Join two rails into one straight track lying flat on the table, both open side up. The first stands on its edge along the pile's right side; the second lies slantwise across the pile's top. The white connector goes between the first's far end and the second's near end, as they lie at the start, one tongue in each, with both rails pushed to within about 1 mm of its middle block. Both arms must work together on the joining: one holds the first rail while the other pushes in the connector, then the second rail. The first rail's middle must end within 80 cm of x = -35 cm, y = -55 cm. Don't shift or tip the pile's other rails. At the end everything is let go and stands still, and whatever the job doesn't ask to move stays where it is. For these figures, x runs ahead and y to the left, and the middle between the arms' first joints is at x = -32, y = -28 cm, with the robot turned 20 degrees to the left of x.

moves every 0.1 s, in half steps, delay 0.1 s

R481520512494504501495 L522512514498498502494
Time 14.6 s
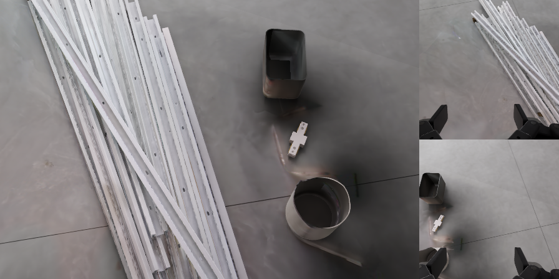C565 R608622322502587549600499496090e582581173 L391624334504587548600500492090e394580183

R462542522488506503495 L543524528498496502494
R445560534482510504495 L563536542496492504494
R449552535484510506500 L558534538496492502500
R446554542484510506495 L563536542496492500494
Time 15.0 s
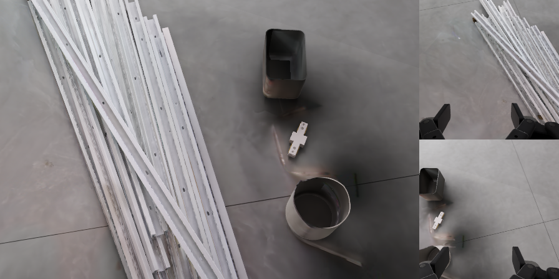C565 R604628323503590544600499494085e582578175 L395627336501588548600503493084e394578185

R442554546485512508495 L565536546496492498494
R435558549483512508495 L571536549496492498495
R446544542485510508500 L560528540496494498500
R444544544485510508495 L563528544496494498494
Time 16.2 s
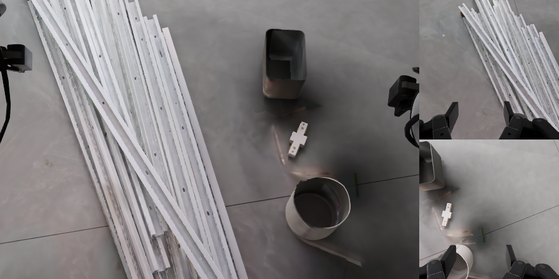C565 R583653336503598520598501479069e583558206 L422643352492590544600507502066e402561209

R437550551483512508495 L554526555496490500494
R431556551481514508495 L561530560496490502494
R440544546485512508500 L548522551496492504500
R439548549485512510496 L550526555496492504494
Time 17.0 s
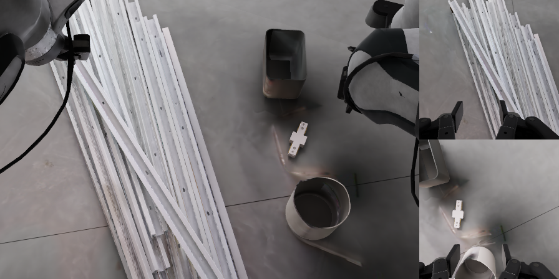C565 R568669345500600504595501470060e583553234 L439653362487591540599510509053e409554230

R437552549483512508495 L554528559496492502494
R431558551481514506495 L561532562496490504495
R442546544484512506500 L552526551496492502500
R446554540482510504500 L556528553496492502494
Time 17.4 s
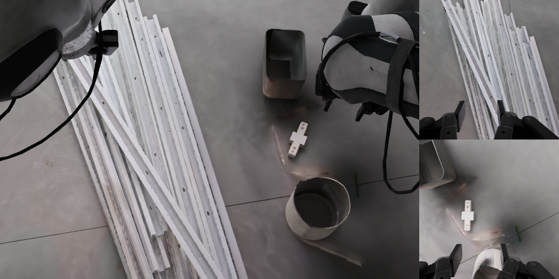C565 R560677351497600497594502465055e584554249 L447658368484591538599512512048e410553243

R452558537484510502500 L558530556494490503494
R452564537482510502500 L565534562494488505494
R463548530486508499500 L554526551496492502500
R472554525490506499495 L558530554494492501494
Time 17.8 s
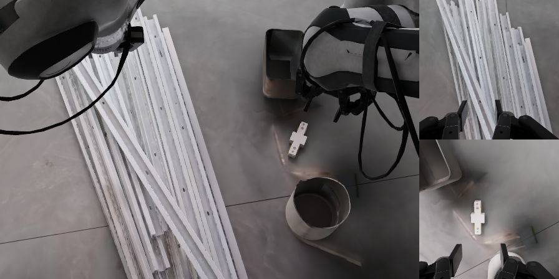C565 R553686355493599490592502461055e585557262 L455662374481591537598515516041e408554257

R480560520494504499495 L560532556494492503494
R484570518496504498495 L568536559496490504495
R488554515 L559528546496492502500
R492560515 L565532548496492502494
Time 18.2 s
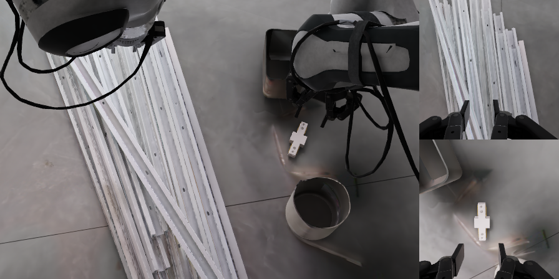C565 R551695356492599486591501459050e585561271 L463667380478591534597516518035e407558273

R493566515 L562534554496490502494
R495574515 L567536561498488504495
R497558514 L571546563496490504496
R499538512 L573556565496490504500
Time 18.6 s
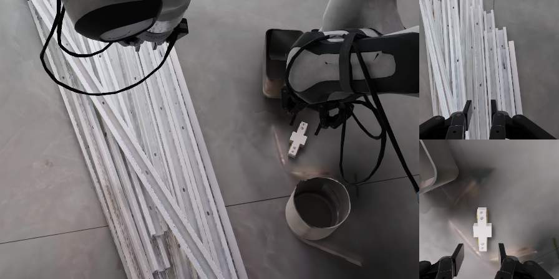C565 R550705356492599486591502459050e585564277 L472672385476592531596517521030e408565286

R499516512 L565556560496490504500
R499500514 L556564558498490504500
R499494514 L550568559500492504500
R499494512 L540560552500494504500
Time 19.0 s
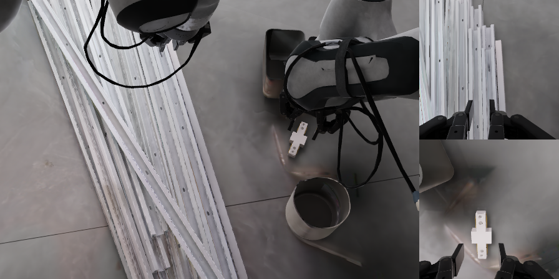C565 R550709357492599485591502459050e585566280 L481682391474593528595519524026e414575298

R499496508 L531564549500494504500
R500498504 L525564546502494504500
L520560542502496504500
L515542533504496504500
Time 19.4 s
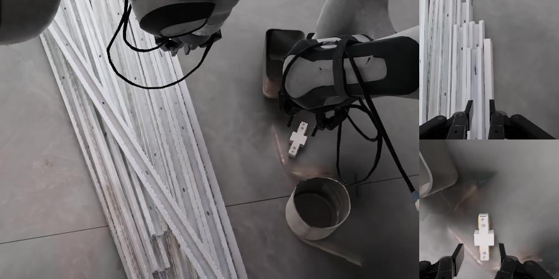C565 R549708358493599486591501458050e585566280 L486692396473593526595520525026e419584306

L513534529504496504500
L509528527504498504500
L507524525504498504500
L507522525504498504500
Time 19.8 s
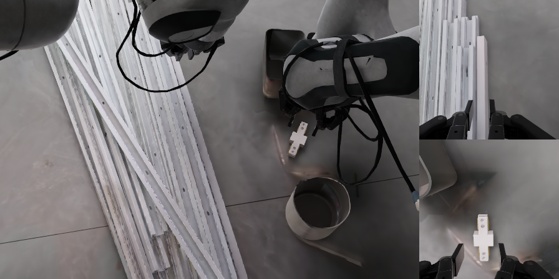C565 R550708358493599487591501458050e585566280 L487699398473593526594521526026e421590309

L506520523
L508518521
L508516521
L506516521506498501500
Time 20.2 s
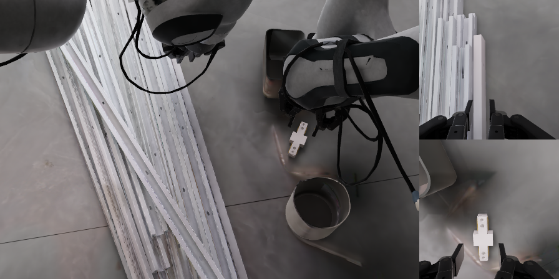C565 R550708358493599486591500458050e585566280 L488703400472593525594522526026e423593310

L506516521506498501500
L506510519506500501500
L508506517
L508500517
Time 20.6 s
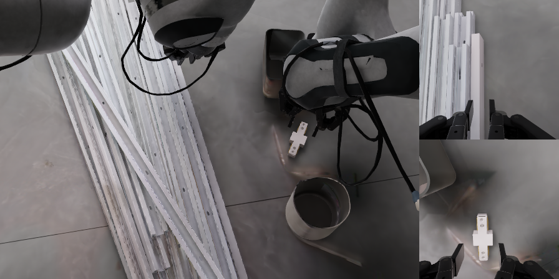C565 R550708358493599486591500458050e585566280 L488705400471592525594522526026e424595311

L506496517
L506496517
L506496516
L505498512
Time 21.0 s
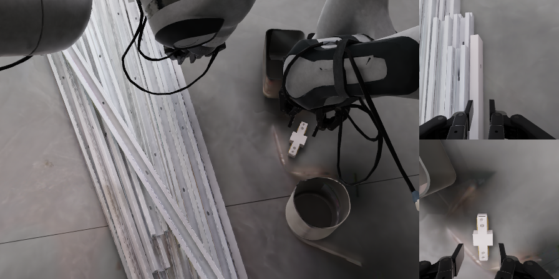C565 R550708358493599486591500458050e585566280 L488705401471592526594522526026e424595311

L505500508
L502502504
hold
hold
